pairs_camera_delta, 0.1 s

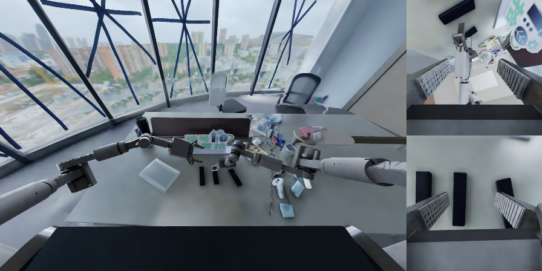R 127 242 821, -5 43 90, 99 -8 9, 77. L -5 118 692, 85 32 41, 12 -88 45, 78. Base. Camera 811, 0 -73 -68

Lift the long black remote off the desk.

R: position x=+10 y=+1 z=-6 rotation rx=+0.4 ry=-1.0 rz=-0.7 grip=+3 | L: position x=+0 y=+0 z=+0 rotation rx=+0.1 ry=+0.0 rz=+0.0 grip=+3 | base forward=+0 left=+0 turn_left=+0.0
